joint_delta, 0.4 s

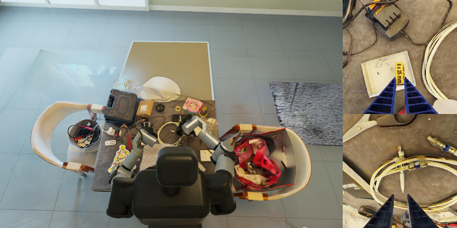R joints -56 -29 45 -70 -56 62 65, 490 -47 53, 23 27 -93, -89 44 -10, 25. L joints -29 20 -23 -99 12 90 51, 439 158 57, 42 4 -90, 8 -100 0, 16. Camera -90 -9 1401, 47 0 -88, -2 -100 -1

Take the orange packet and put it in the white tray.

R494533507568501467468501 L508494491535491459500484
